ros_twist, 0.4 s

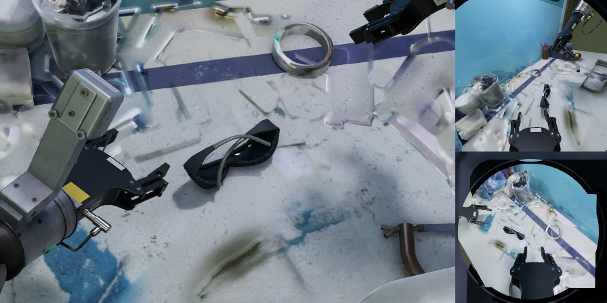R 454 -135 213, 30 47 -83, 69 -71 -15, 37. L 384 146 119, 59 -64 -50, -76 -65 -5, 64. Camera 23 211 754, 47 -23 -85, -24 -96 12

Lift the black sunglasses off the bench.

right_twist: {linear: {x: 0.001, y: 0.033, z: 0.033}, angular: {x: -0.04, y: 0.18, z: 0.32}}
right_gripper: {position: 0.029}
left_twist: {linear: {x: -0.028, y: -0.060, z: -0.044}, angular: {x: 0.07, y: 0.09, z: -0.34}}
left_gripper: {position: 0.058}
